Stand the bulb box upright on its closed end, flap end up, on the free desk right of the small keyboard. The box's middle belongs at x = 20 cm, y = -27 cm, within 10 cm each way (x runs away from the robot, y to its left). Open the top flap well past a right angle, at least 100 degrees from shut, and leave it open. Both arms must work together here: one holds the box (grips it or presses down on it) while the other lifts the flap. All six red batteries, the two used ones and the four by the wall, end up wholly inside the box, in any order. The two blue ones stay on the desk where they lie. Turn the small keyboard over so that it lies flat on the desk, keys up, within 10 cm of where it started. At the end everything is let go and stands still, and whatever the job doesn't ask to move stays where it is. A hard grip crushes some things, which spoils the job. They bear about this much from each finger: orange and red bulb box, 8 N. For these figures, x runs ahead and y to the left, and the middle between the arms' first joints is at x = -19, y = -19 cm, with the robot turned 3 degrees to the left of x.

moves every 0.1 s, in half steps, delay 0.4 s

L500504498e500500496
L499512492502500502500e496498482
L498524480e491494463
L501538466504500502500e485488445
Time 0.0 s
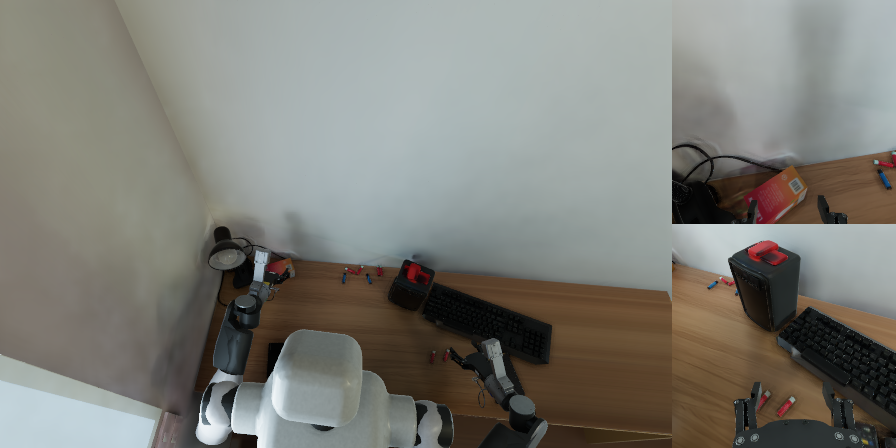C557 R608805325475557578596502529071e570780217 L455804393519558580598499478071e422796269

L500546456506502503500e480482431
L505554441505504506500e477474422
L508552431506504503500e477466416
L515550420506506501500e474456412
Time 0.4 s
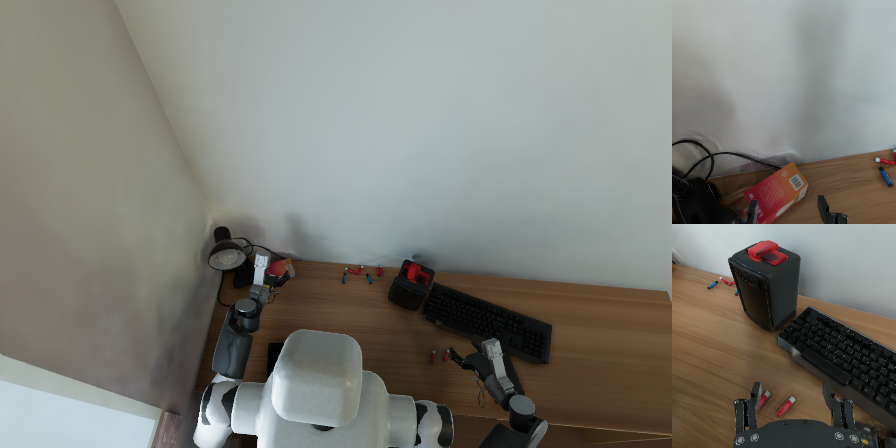C557 R608805325475557578596502529071e570780217 L454807391518555582598500479071e421794262

L518548410506508501500e474448412
L524538404506510501500e474440414
L529532397506512499500e475432420
L533522397506514495500e476430428
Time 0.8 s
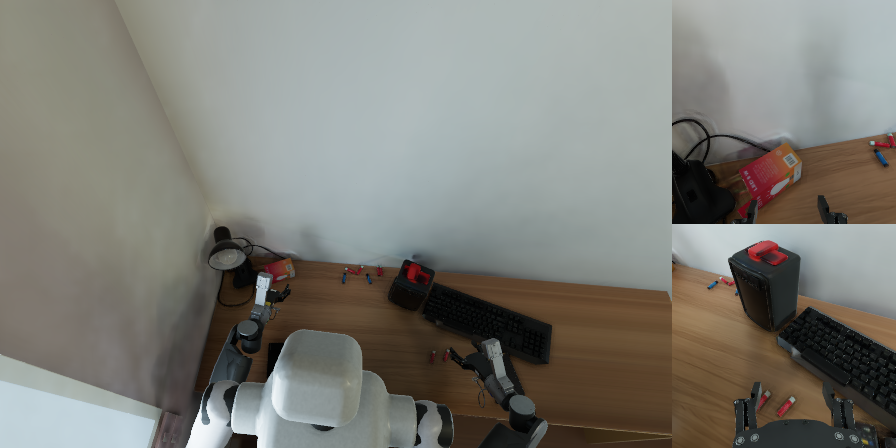C557 R608805325475557578596502529071e570780217 L456816379519549585597504476071e416788247

L533516397503512494500e477428438
L532506405503512494500e479432448
L531500415501512494500e484438459
L524496428501508494500e487446469
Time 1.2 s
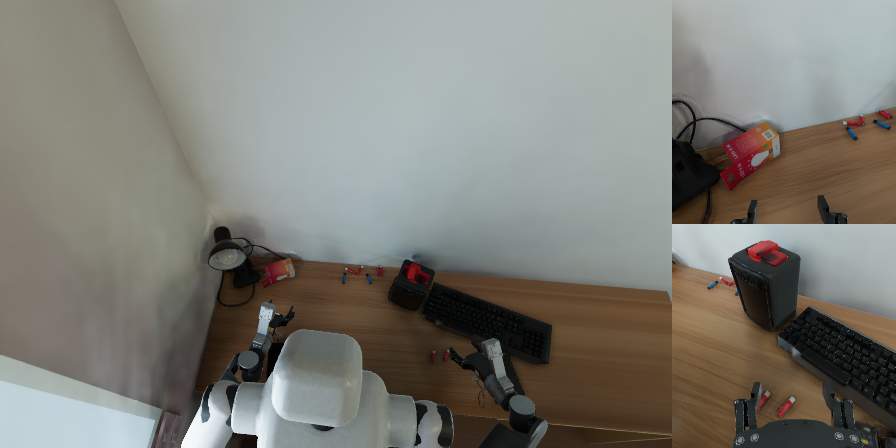C557 R608805325475557578596502529071e570780217 L461820360526542587595505469071e411776232

L519496444501506494500e490458479
L511500465e493474489
L505500486e498490496
L502500496
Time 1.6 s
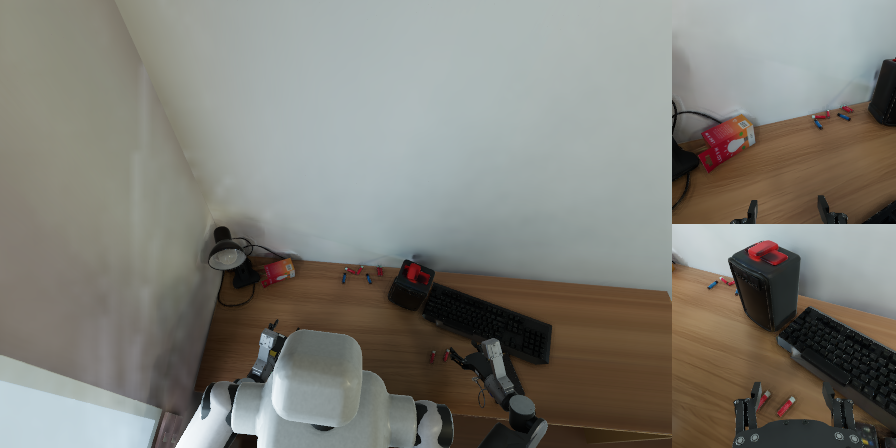C557 R608805325475557578596502529071e570780217 L467819344534537586593502462071e408764223

hold
hold
hold
R496502502e500502502
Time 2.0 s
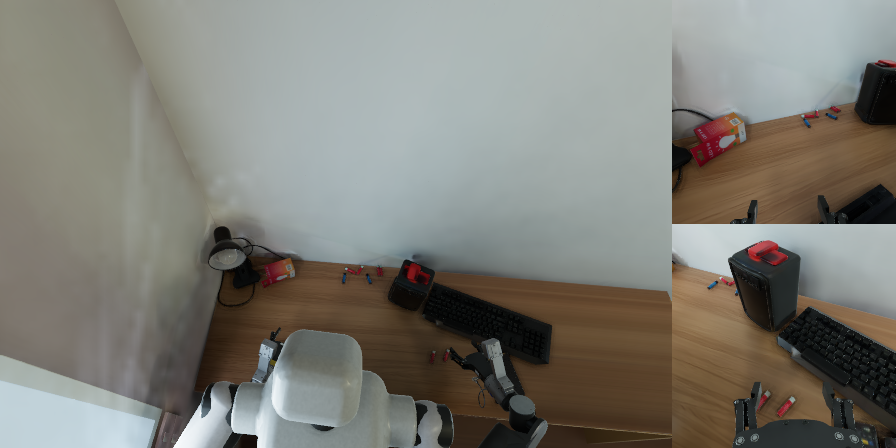C557 R608805325475557578596502529071e570781218 L469819340536537586592500461071e407760221

R483508514500496502500e501504506
R462518527503490506500e503510514
R441524541503484508500e506516522
R424530551503480510500e506520528
R405530558503476510500e509522533
R387532562503472512500e507524540
R371528563505466512500e510526543
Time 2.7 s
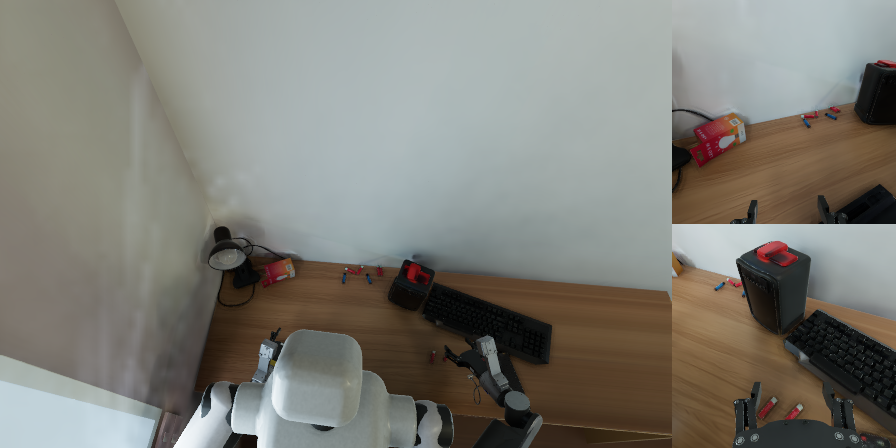C557 R601809330468556576593505535071e570782220 L469819339536537586592500461071e407760221

R357526561507464509500e510526547
R344522554507462509500e508526551
R335520544505458508500e509524555
R332514533506456505500e511522559
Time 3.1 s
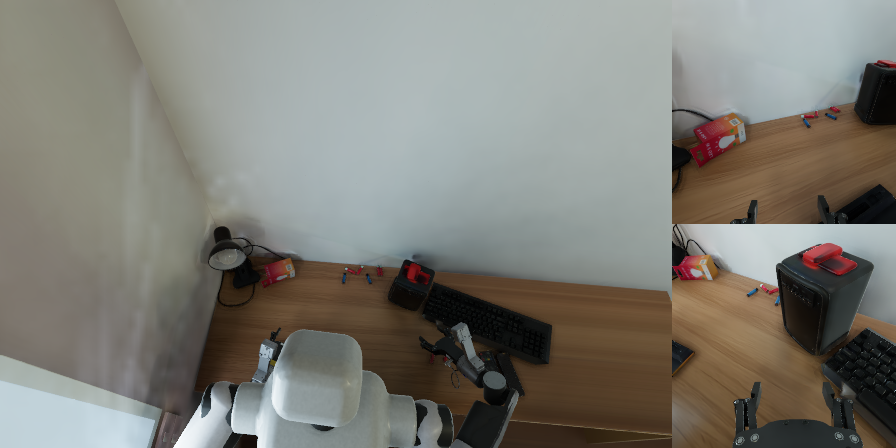C557 R579816341449551569584512553071e572787227 L469819339536537586592500461071e407760221

R329510519508454503500e511520557
R334512504506454499500e511516557
R343510490506454497500e511514557
R353510477508456497500e511510555
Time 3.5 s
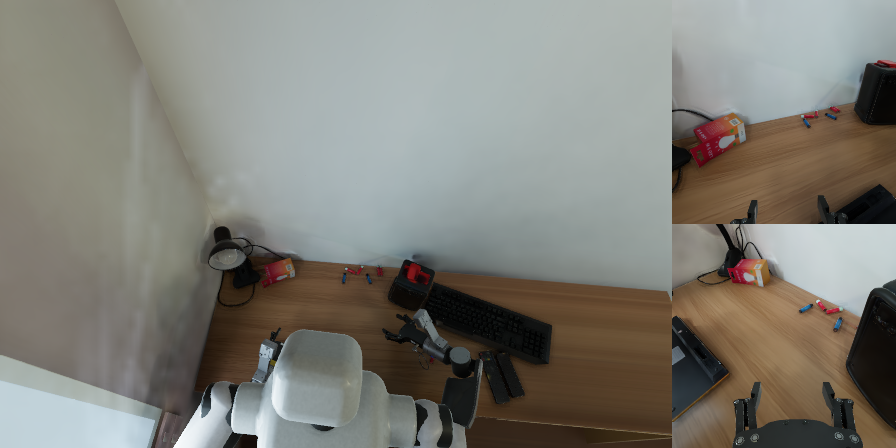C557 R546820350429546553564513575071e573791237 L469819339536537586592500461071e407760221

R367512467508458495500e510508551
R382516458507460493500e508506549
R400516454507462493500e508504545
R418518455507466493500e507502540
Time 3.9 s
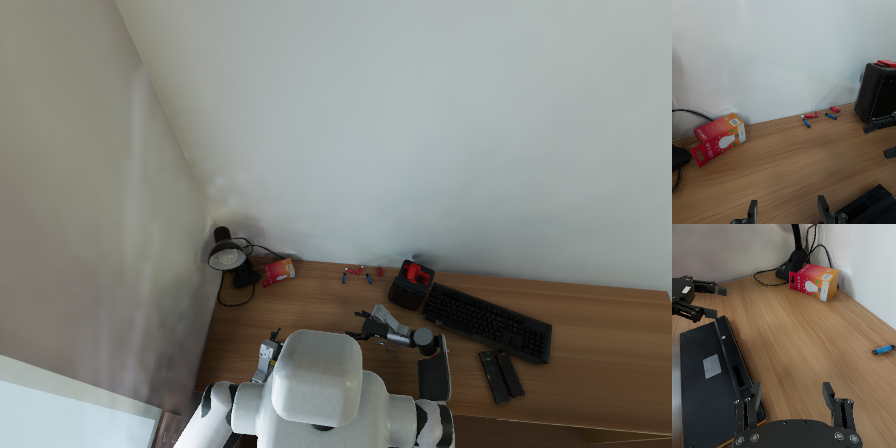C557 R513823348416545530537509592071e575794248 L469819339536537586592500461071e407760221

R436518459505472494500e507500534
R451516464505478494500e506500526
R468512473504484496500e506498520
R483508483502490498500e505498512
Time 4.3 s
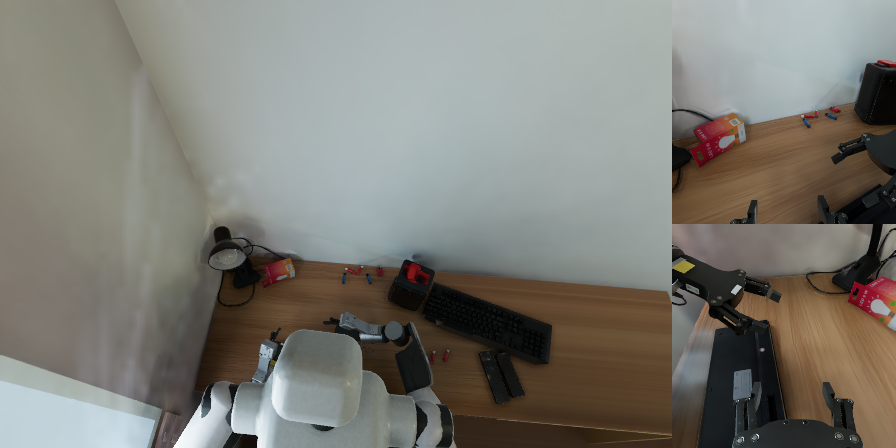C557 R492827339412548509511503599071e577795257 L469819339536537586592500461071e407760221

R495504494e503500506
hold
hold
hold
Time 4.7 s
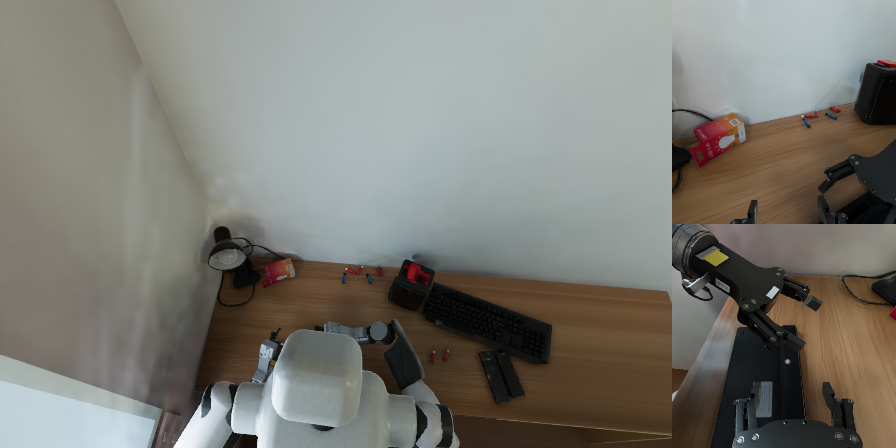C557 R485829333413550499499501600071e577795261 L469819339536537586592500461071e407760221

hold
R500502504500498500482
R501504506500496500482
R503506506500496500489e525490528
R501504506500496500500e531486533
R507510507502494496500
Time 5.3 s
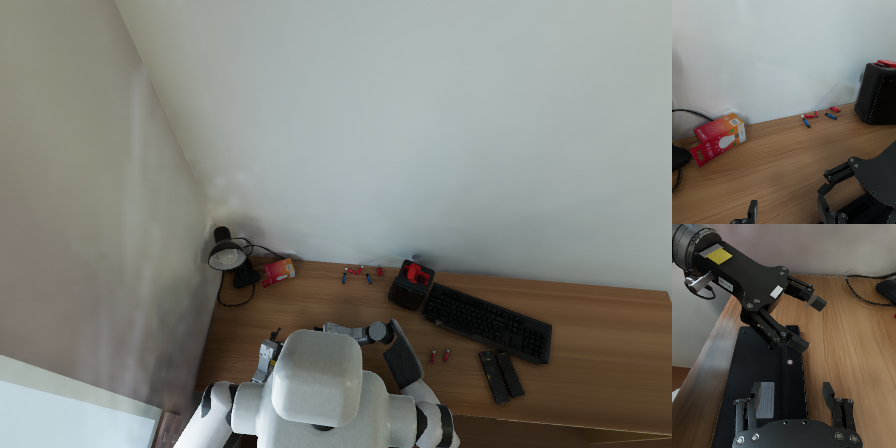C557 R485830333414550499498500600064e579795263 L469819339536537586592500461071e407760221

R503506508500494500500
R503506506500494500500
R500506504e522488524
R496506502e526486522
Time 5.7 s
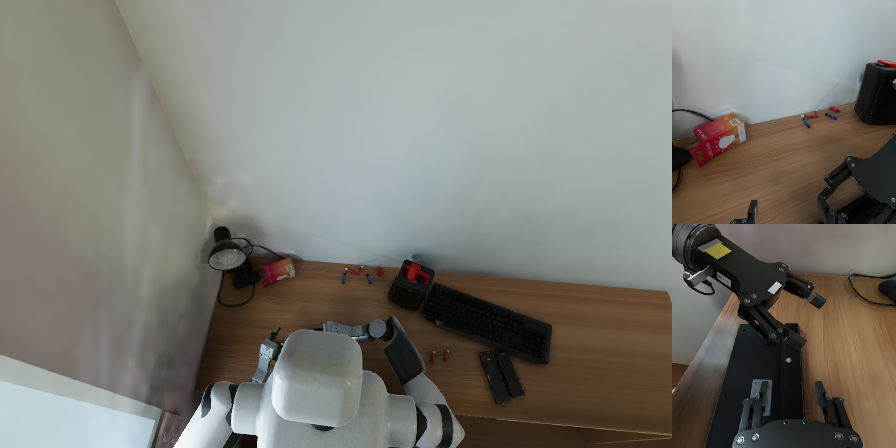C557 R485831334414551496495500600053e582794267 L469819339536537586592500461071e407760221

R504512500
R502510500
R500508500
R498508500
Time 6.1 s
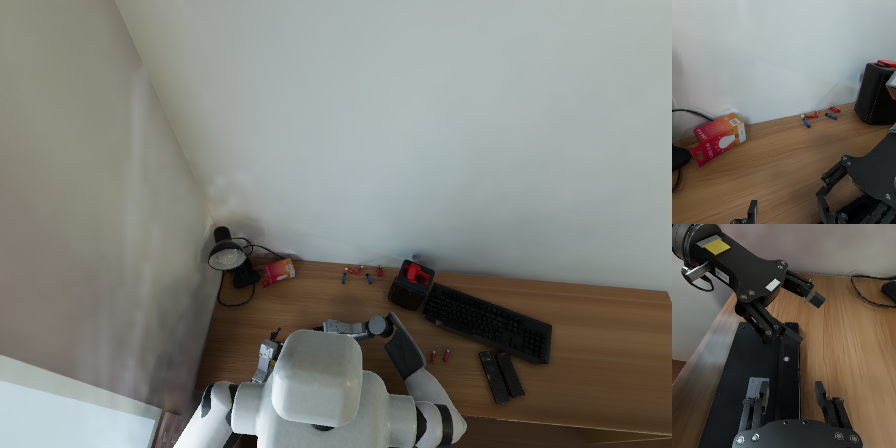C557 R485832335414551494493500600053e583793270 L469819339536537586592500461071e407760221

R498508500e515492511
R498508500e517490513
R504510500
R500508500
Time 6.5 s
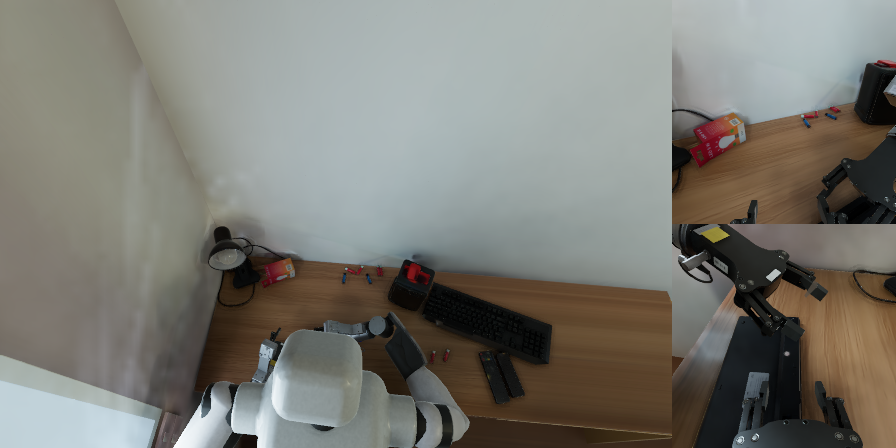C557 R486834335414551494493500600053e585792272 L469819339536537586592500461071e407760221

R500508500
R500508500
R498508500
R498510500e507496507
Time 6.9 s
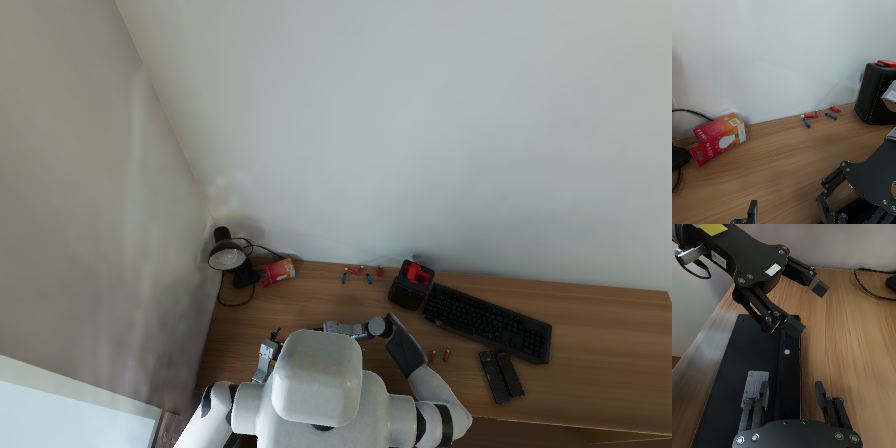C557 R486836335414551494493500600053e587791273 L469819339536537586592500461071e407760221

R496506500e509494509
R500506500
R500508500
R500506500
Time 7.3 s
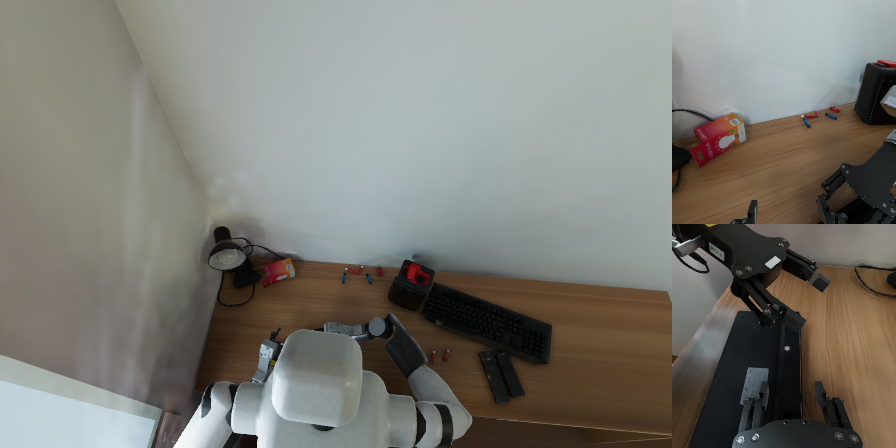C557 R485837335414550494493500600053e587791273 L469819339536537586592500461071e407760221

R500506500
R500508500
R498506500
R496506500
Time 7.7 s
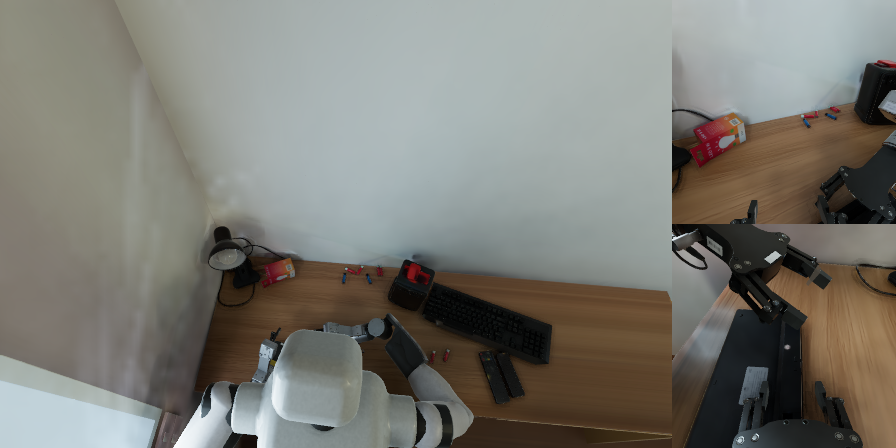C557 R486839335414551494493500600053e587790274 L469819339536537586592500461071e407760221

R496508500
R498506500
R500500500
hold
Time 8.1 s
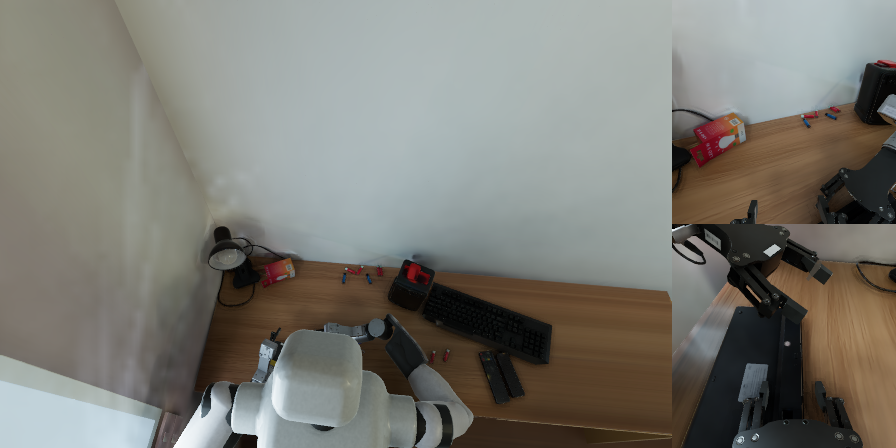C557 R486840335414551494493500600053e587790274 L469819339536537586592500461071e407760221

hold
hold
R500500500500500500460
R500498500500500502460
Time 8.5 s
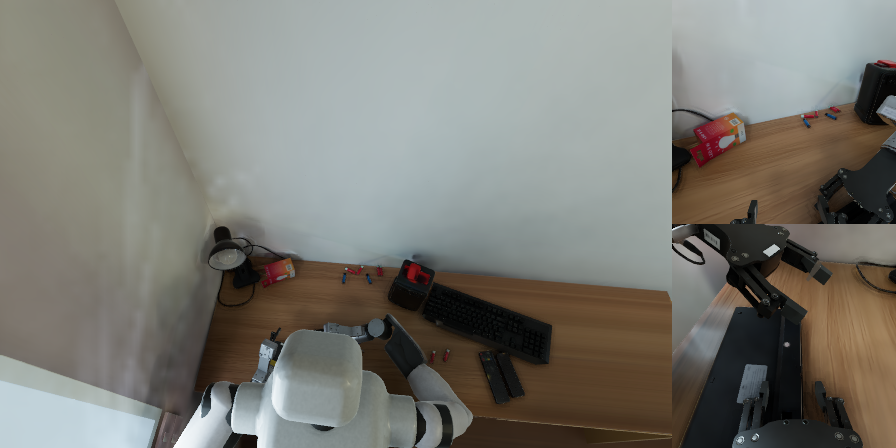C557 R485840335414550494493500600053e587790274 L469819339536537586592500461071e407760221

R500500500500500500461
R500500500500500500470
R500500500500500500470
R500500502500500500470
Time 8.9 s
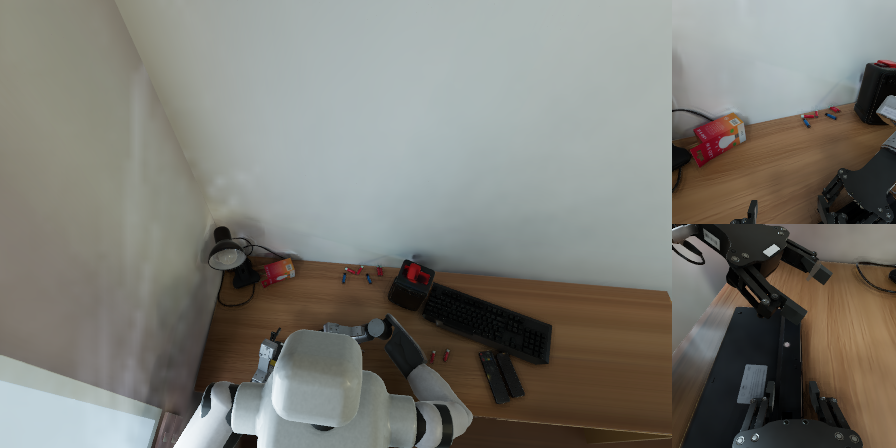C557 R485840335414550493492500600032e587790274 L469819339536537586592500461071e407760221

R501490508508502501490 L500500500500500500460
R501480514518504502490 L500500500500500500460
R503474516522504502490 L500500500500500500460
R503480508514502501490 L500500500500500500461
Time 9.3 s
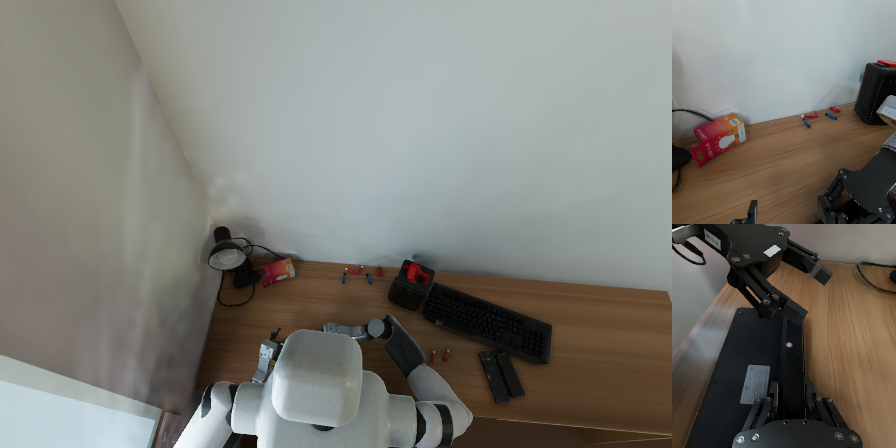C557 R485840335414550493492500600032e587790274 L469819339536537586592500461071e407760221

R501478508514502503490 L500500500500500500473
R499472512520502502490 L500500500500500500490
R501470514522502502490
R501468514526504504490
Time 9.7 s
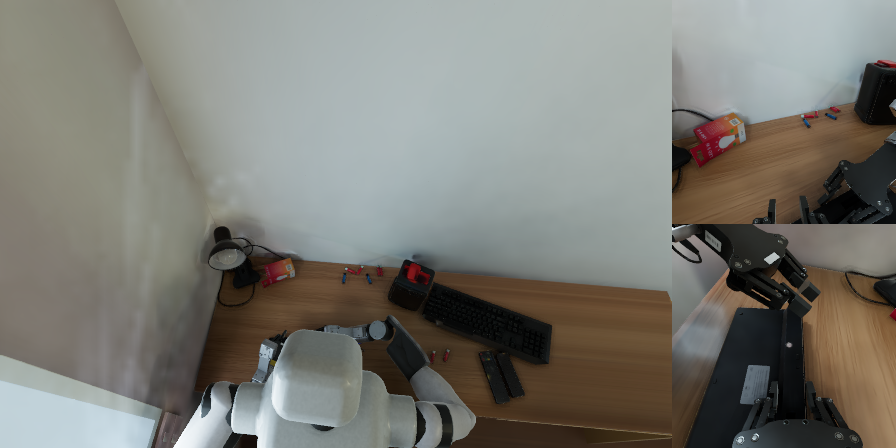C557 R486836338414551502495488599032e589789272 L469819339536537586592500461010e407760221

R501470512528504502490
R498478504520502502490
R499476506522502502490
R501474512528504502490
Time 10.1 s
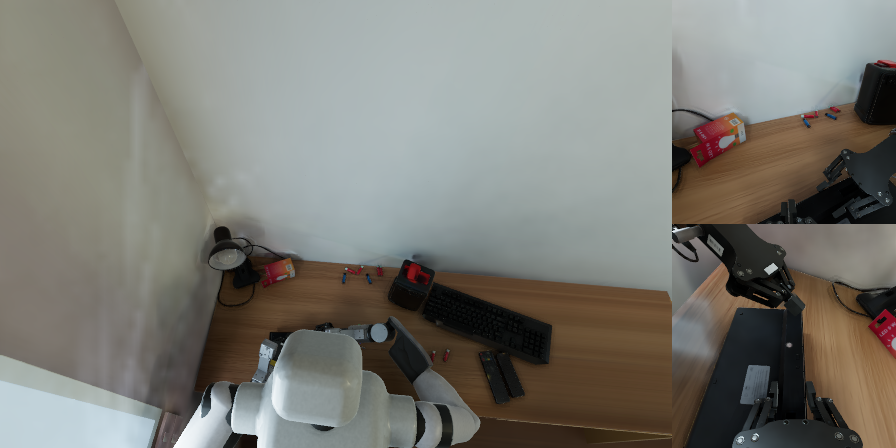C557 R487831342413549513497471596032e591788270 L469819339536537586592500461000e407760221

R498478504518504502490
R498480502520504502490
R501474508530504501490
R500472504532504501490
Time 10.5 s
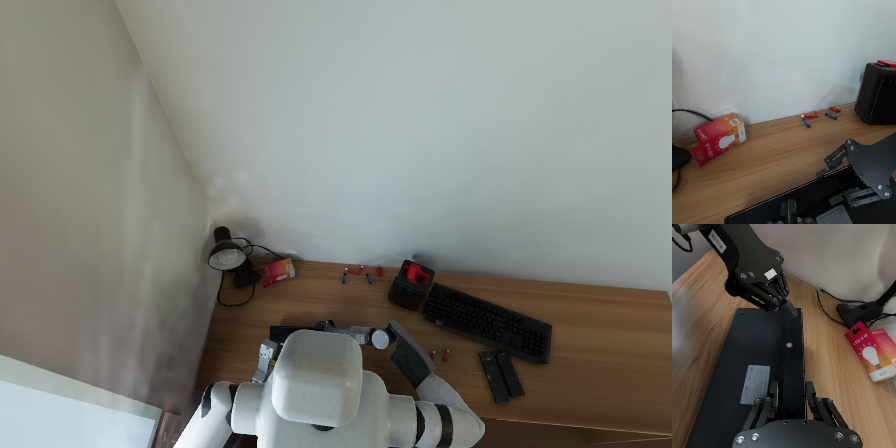C557 R487827344414545524500453588032e593787266 L469819339536537586592500461000e407760221

R498474504532504501490
R496476500532504501490
R496478500532504499490
R496480496532504499490
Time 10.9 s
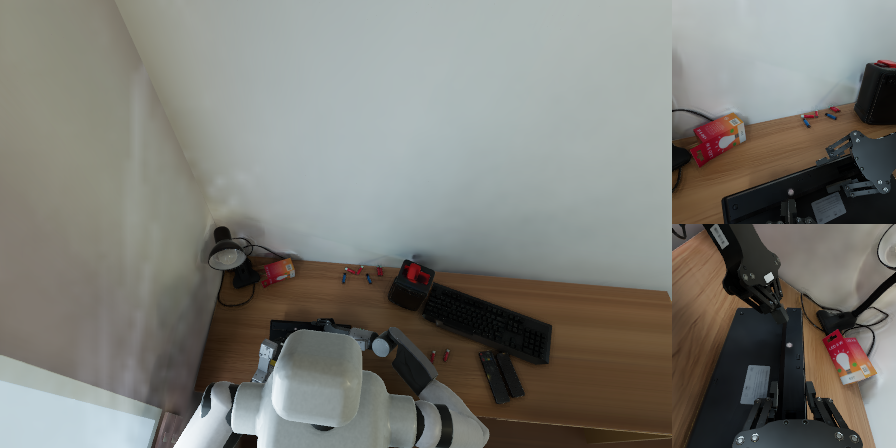C557 R488823346415539535502437577032e595786262 L469819339536537586592500461000e407760221

R496480496532504499490
R493486493532504499490 L505504508
R491486493532504499490 L507508515
R491490493530504499490 L508510521
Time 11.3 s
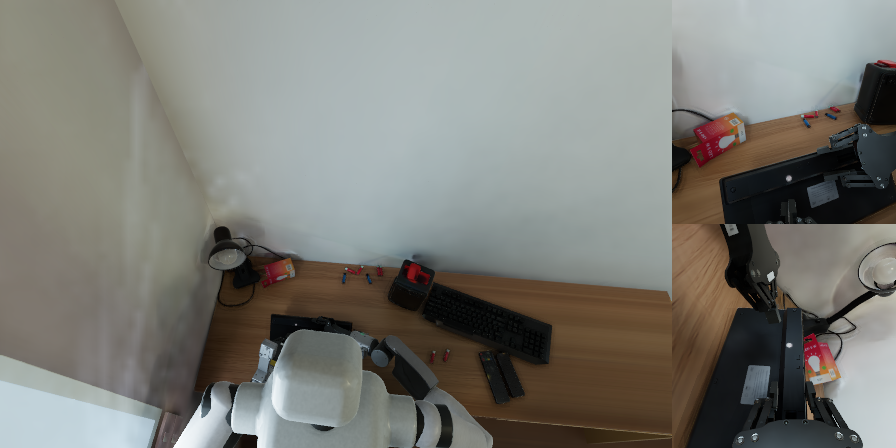C557 R488819348417530547504419558031e596785258 L469819339536537586592500461000e407760221

R492492495530506499490 L510510521
R494496497516504501490 L507506515
R492496495514502501490 L505504514
R492492499522502498490 L505506516
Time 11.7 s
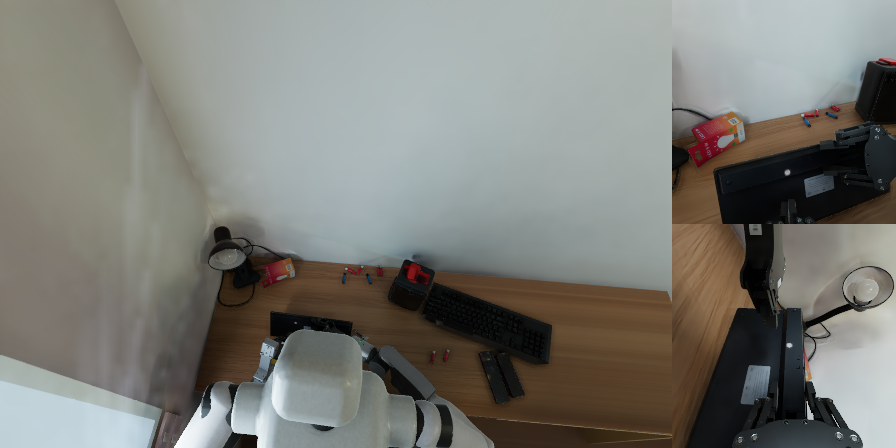C557 R488816348419519556503407536031e595785255 L470821341536537585592500461000e408763222

R492496497520502498490 L507506515
R494498497518504500490 L507504513
R492500499518504500490 L505504512
R492502497516502499490 L505506512
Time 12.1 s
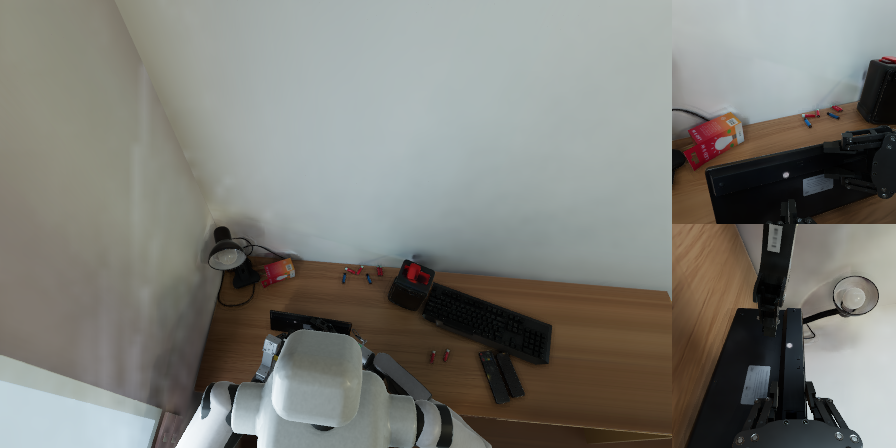C557 R487815348421511561502402521031e594786253 L471822344536537585592501461000e409766224

R494500499514502499490 L505504512
R494498499512502501490 L505504510
R492498499512502501490 L505502510
R492500501512502499490 L505504510
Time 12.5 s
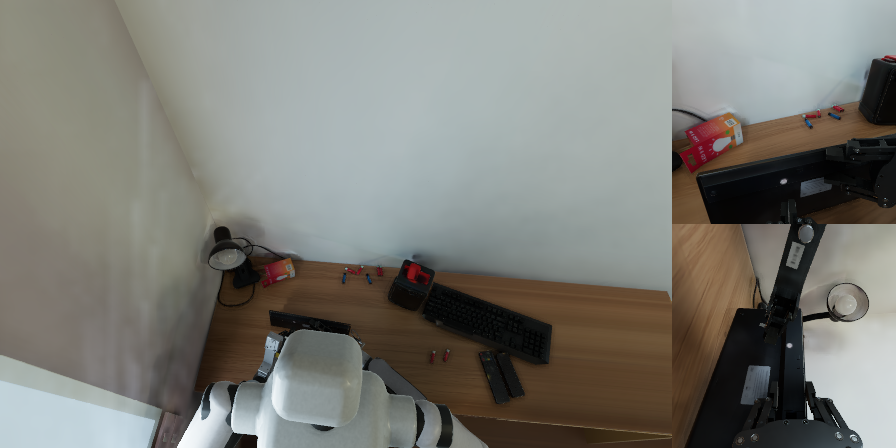C557 R486816347423504563500400507031e592787252 L472824346536537586592501461000e410769225

R494500501512502499490 L505504510
R494500501512502499490 L505504510
R494498501510502499490 L505502508
R494498503510502501490 L503502508
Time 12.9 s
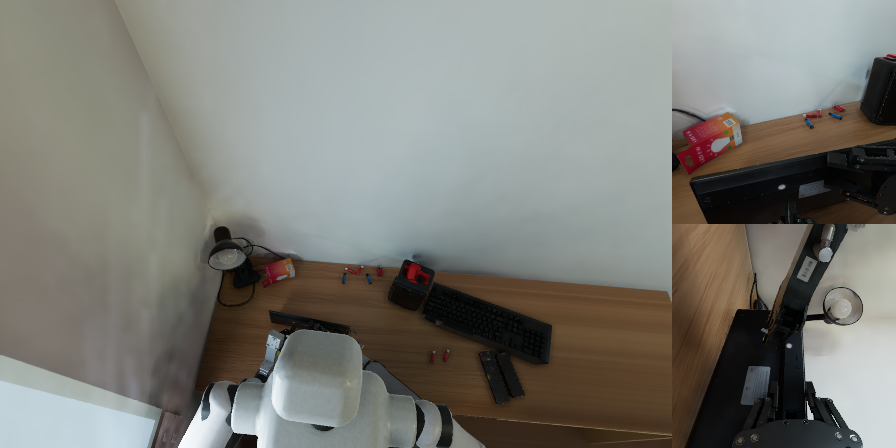C557 R486817347424499565499400498031e591788252 L472824348536537586592501461000e411771226

R494500503512502501490 L503502508
R494502503512502499490 L505502510
R494502503512502499490 L505502510
R494502503512502499490 L505504510
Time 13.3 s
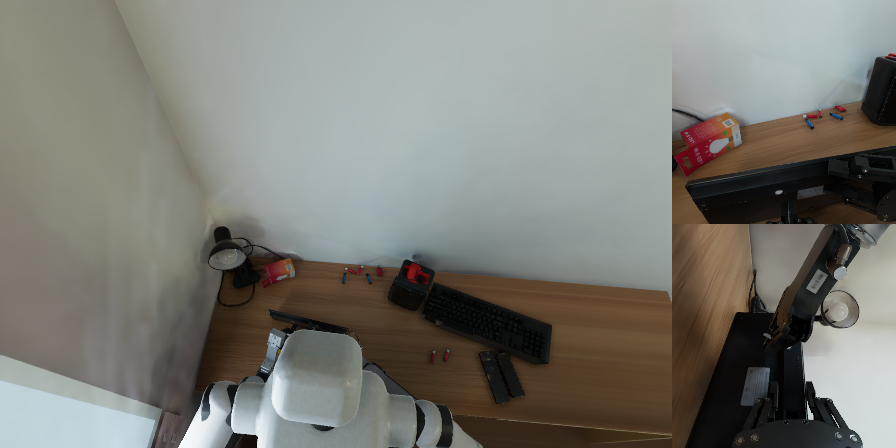C557 R485817347425495565498401490031e589789253 L473825349536537586592501461000e412772227

R494502501508502499490 L505504508
R496500500 L502500504
R496498500
R496496500
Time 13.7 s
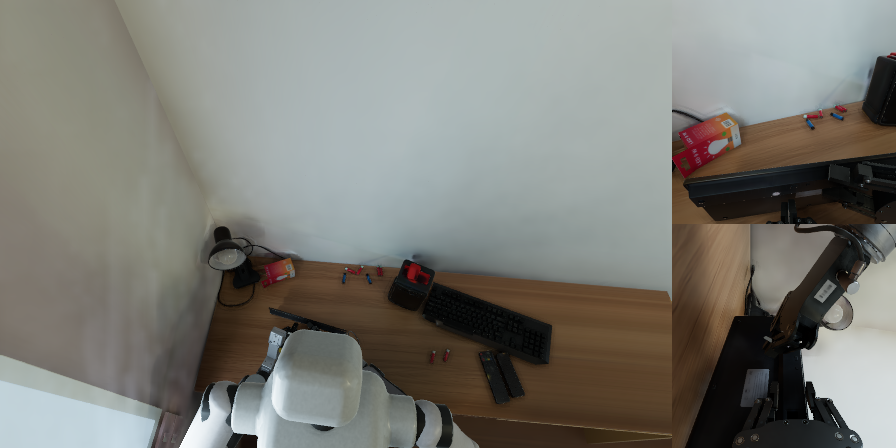C557 R484818347425490566496402481031e587790253 L473826351536537586592501461000e412774228

R498496500
R498498500
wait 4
R500498502502500500523
R500498502502500500523
R500498500500500500519
hold
R502504500
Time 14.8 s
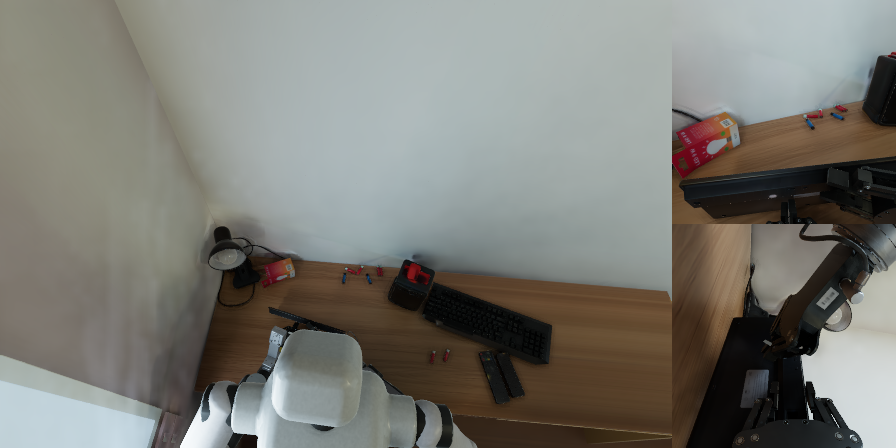C557 R484818347426489566496402480033e586791254 L474826351536537585592500461000e412774228

R502504500
R502504498
R503504488
R502504476
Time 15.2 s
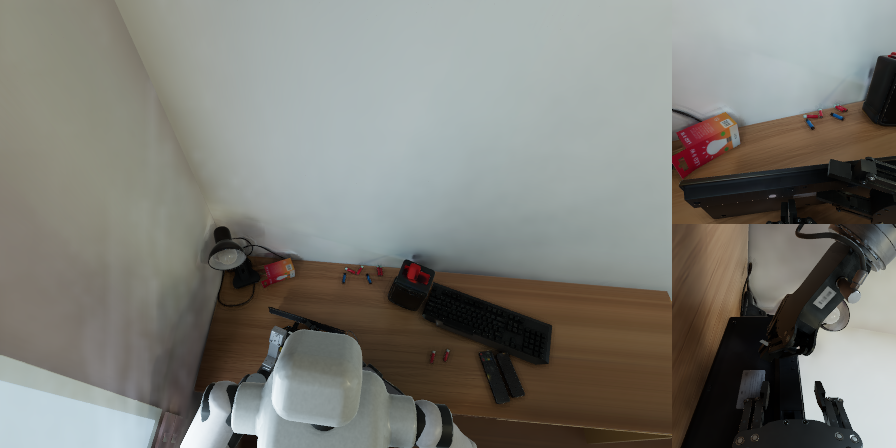C557 R484817347426488566497402479052e586791254 L474826351536537585592500461000e412774228

R501502468
R501502468
R501502470
R501502468
R501502466
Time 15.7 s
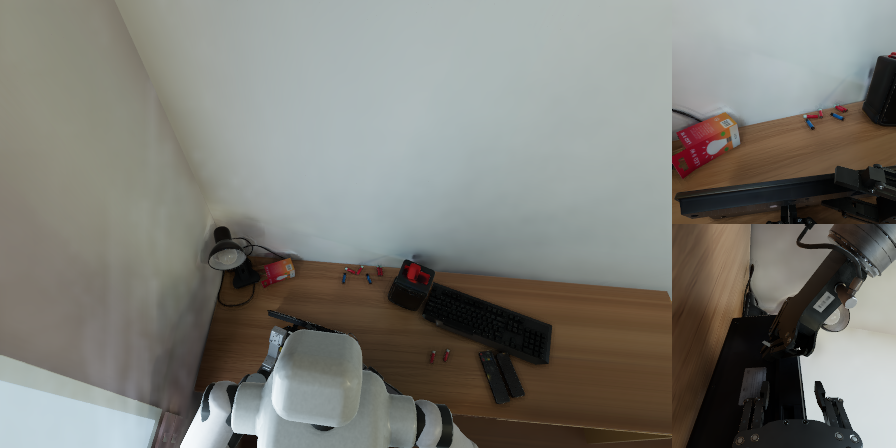C557 R484818344426489566496402479052e587790252 L474826351536537585592500461000e412774228

R500502476
R501488488494498501500
R504474496490500503500
R506468497490500503500
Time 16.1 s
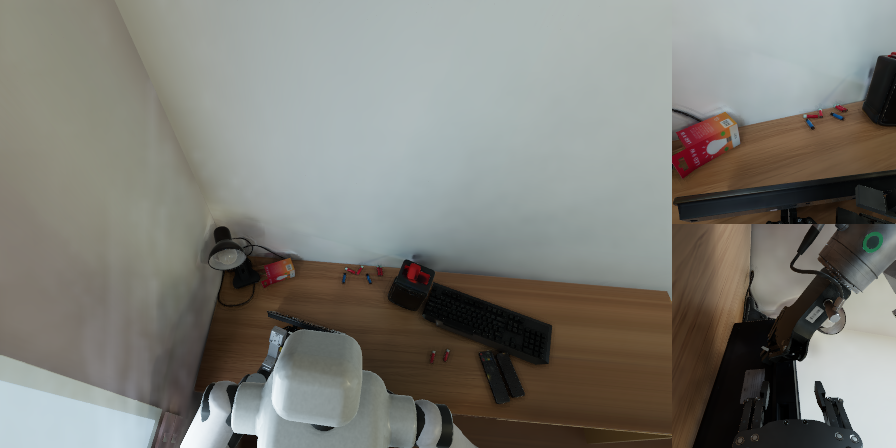C557 R485818338426489566496402479052e589788249 L474826351536537585592500461000e412774228

R504470498488500503500
R506470499488500503500
R506470497490500503500
R508470499486500503519
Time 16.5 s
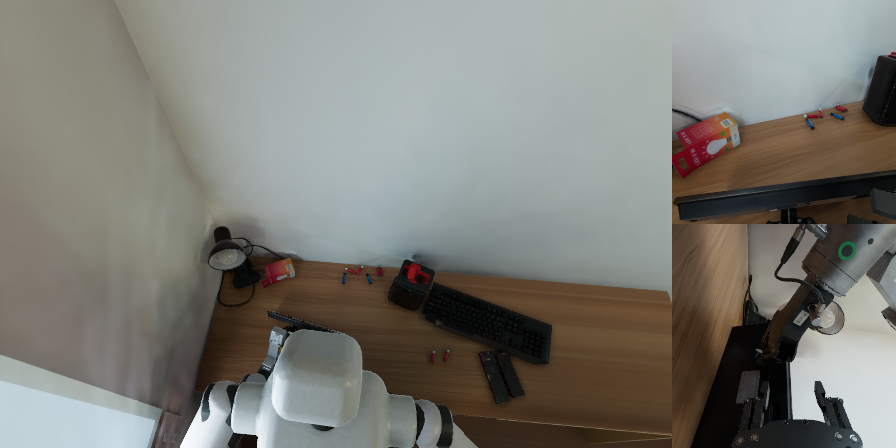C557 R485815337426492566497401485052e592786247 L474826351536537585592500461000e412774228

R508472501482500504519
R510470505484500503511
R510470505484500503500
R506480501492500501500
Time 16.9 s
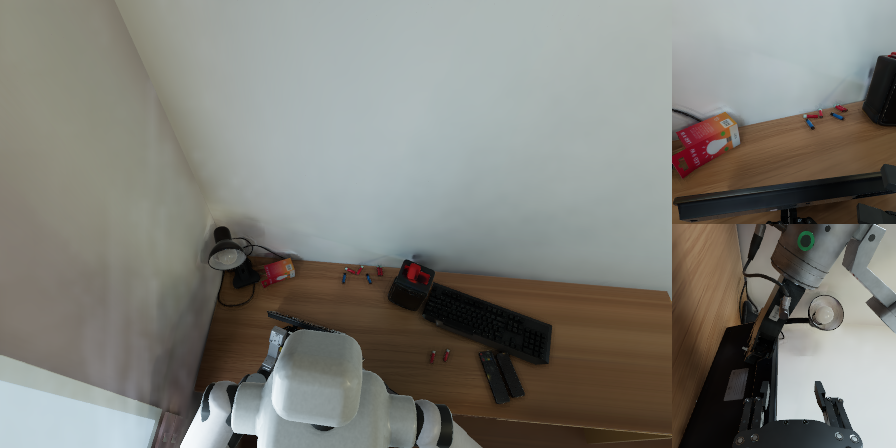C557 R487809337426497567499400495059e595783246 L474826351536537585592500461000e412774228

R511488507488502501500 L499504494
R517494515478502502500 L499508486
R518486519478502502500 L498512482
R518486519478504502500 L498520480
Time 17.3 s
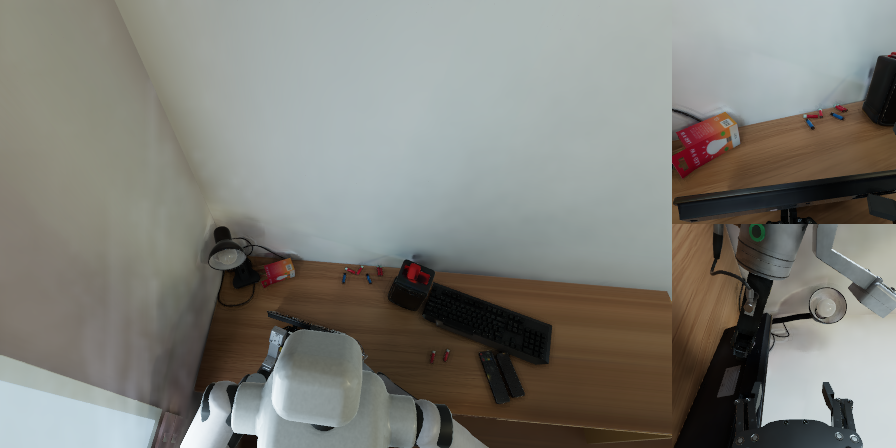C557 R488804338426503567501400505070e599780246 L474826351536537585592500461000e412774228

R518484521478504502500 L498526480
R516484521480502502500 L496526480
R518482523480502502500 L496528482
R520484522478504502500 L498528482
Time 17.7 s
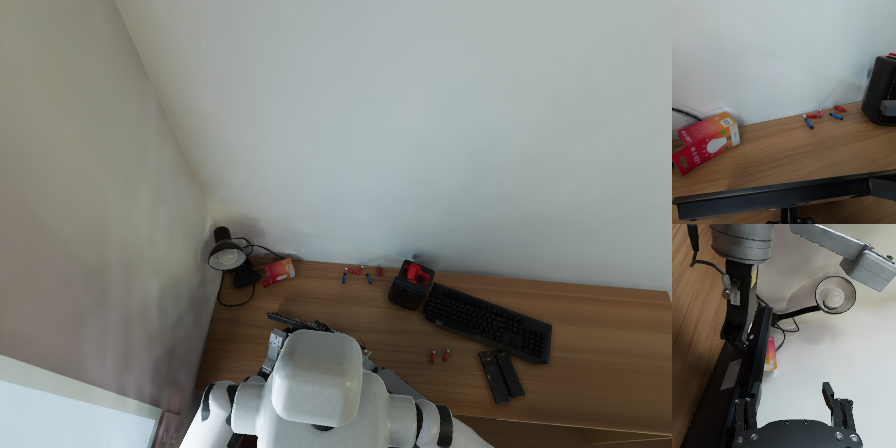C557 R492804341427514567503403524070e601778246 L474827349537536586592500461000e412773227

R518484523482504502500 L498528482
R518484523480502504500 L499528484
R520484524478504504500 L497528484
R518482525482504502500 L499526486
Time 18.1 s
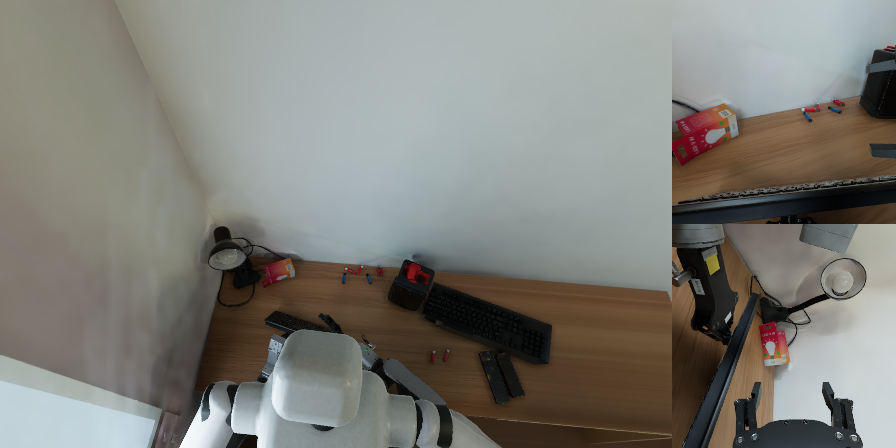C557 R495802344429525565505409541070e602777248 L473832346536537586592500461000e413773227

R516482523480502502500 L499522488
R518482525478504502500 L499520490
R518480525482504502500e491512517 L497518492
R514480521484502503500 L497512484494500503500
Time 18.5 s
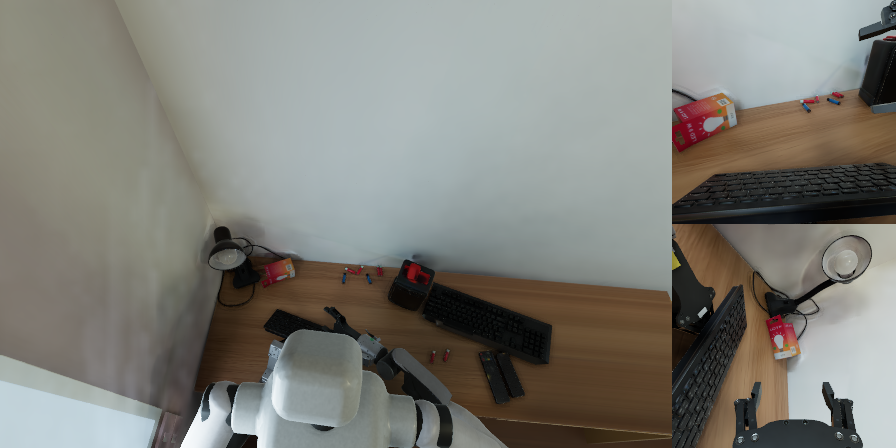C557 R499801348429534562508417556070e603778251 L473837343536537585592500461000e413773226

R516482523482504504500 L496508476488500505500
R516486523482504502500 L495502470488500505500
R512486521488502501500 L494500474490500505500
R512486519488502501500 L494502474490500505500
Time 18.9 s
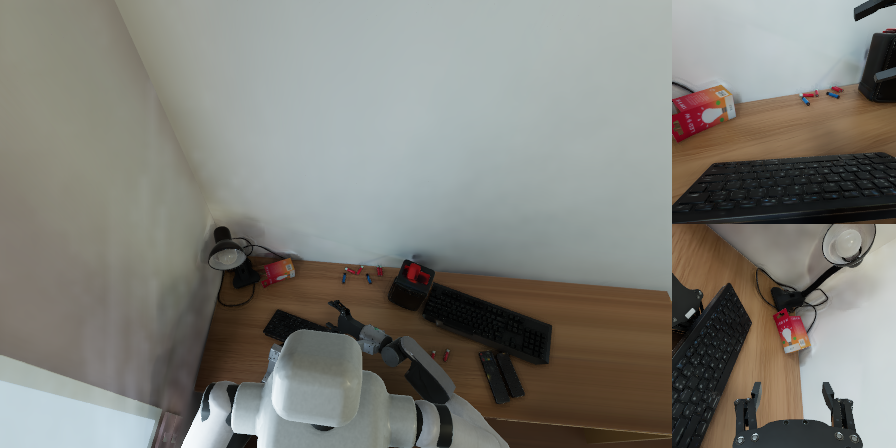C557 R502799351429543556510428568070e603779255 L472841341536539585592500461000e413772226

R514488519484504501500 L493500470490500505500
R514486521484504503500 L493500468488502505500
R514486521486504503500 L493500470488502505500
R514488521486504501500 L491500471492500505500
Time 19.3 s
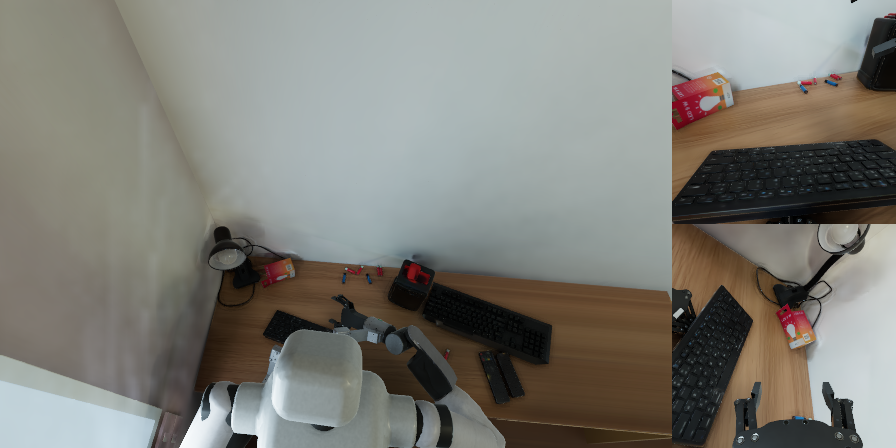C557 R505797354430550551512438577070e602780260 L472841336535546582592500461000e412769224

R512486519486502501500 L493500468494500503500
R512486519486502503500 L493502466492500503500
R514486519486502503500 L491502469492500505500
R509490515492502501500 L494504476494500503500
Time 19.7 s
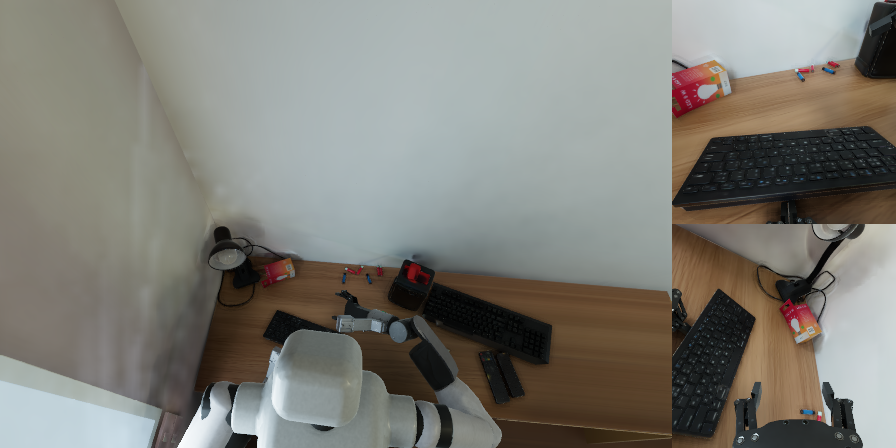C557 R507796357431555546514448584070e601781265 L470841330533553578592500460000e410764221

R507490515492502501500 L494504474
R509490513486502501500 L491502471
R512488517486502501500 L491504467
R510488517488502503500 L493504466
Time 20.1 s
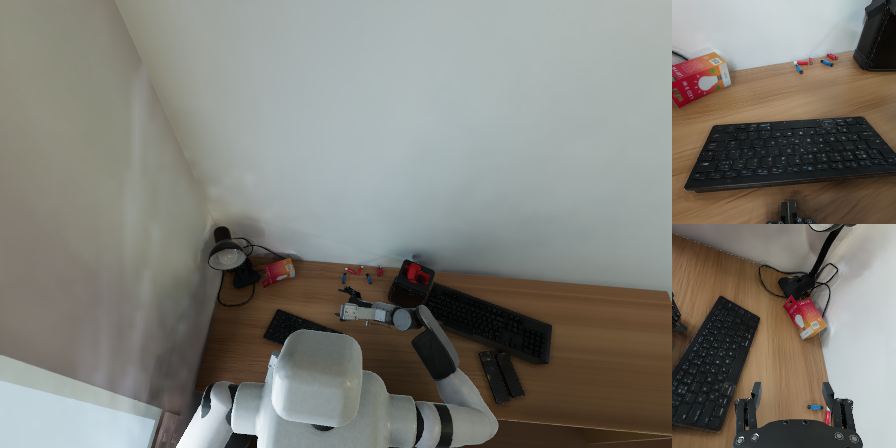C557 R510795359430559541516457589070e600781271 L470841325533557576592500461000e409760219

R507490515488502503500 L493504470
R507490513490502501500 L495496486500500502500
R507490511492502501500e514480523 L498484500502500500500
R505492510492502501500e518476521 L501476510504500500500
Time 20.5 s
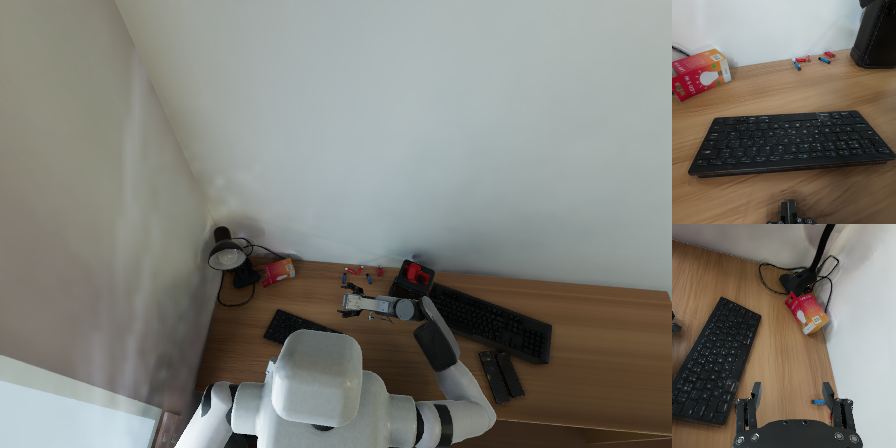C557 R512794361430562535517467593070e600781276 L468841320533556576592500461000e408756218

R511498511492502499500 L501476510504500500500
R509494511492502501500 L499476510504502500500
R507494509490502501500 L499476510504502500500
R505494508492500501500e514478521 L501478508
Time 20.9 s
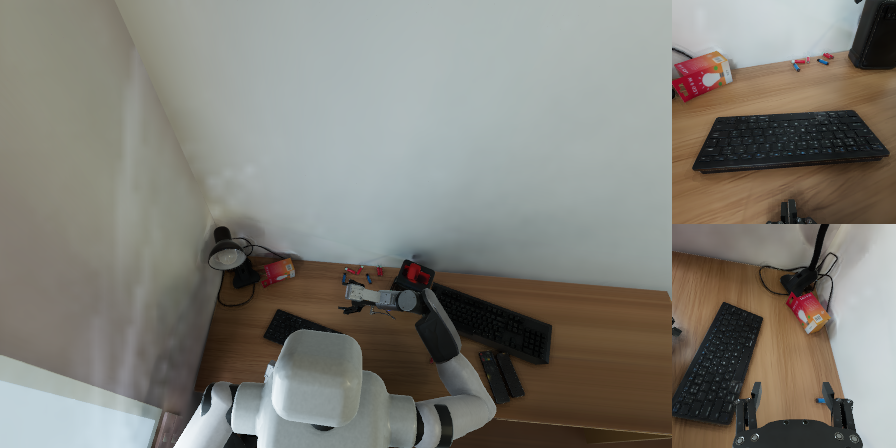C557 R513792363430564531519475595070e601779280 L468838320533555577592500461000e407754217

R503494508494500501500e517476517 L501484506502500498500
R509500507 L501484506
R502498504 L500486504
L500486504502500500500
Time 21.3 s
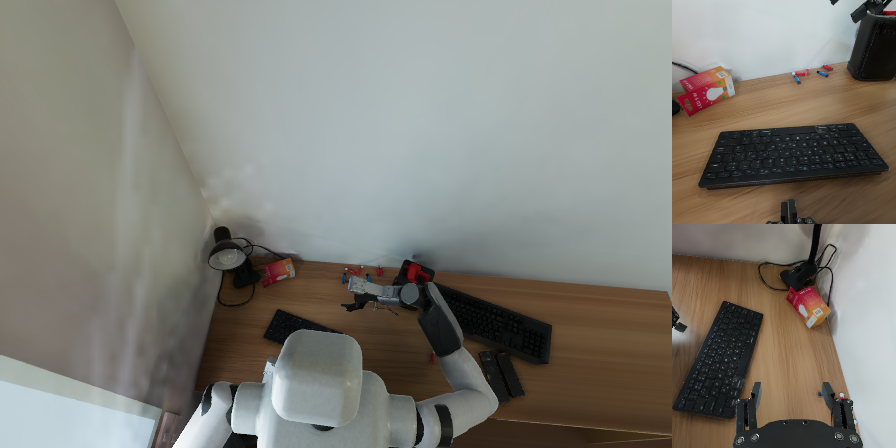C557 R514791364429565527520482596070e602776283 L469833322534552578592501460000e407753217

L500488504e487496507
Re512484501 L498488504502500500500e485496509
Re514482503 L502488504
R504502502 L500490504
